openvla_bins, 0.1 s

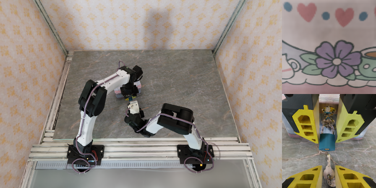R -52 75 1019, -23 -63 74, 96 -26 8, 13. L -69 22 1035, -1 53 85, 96 -23 15, 23. Camera 955, 0 -49 -87

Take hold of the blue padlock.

133 127 126 124 124 119 26 128 128 128 128 128 128 32
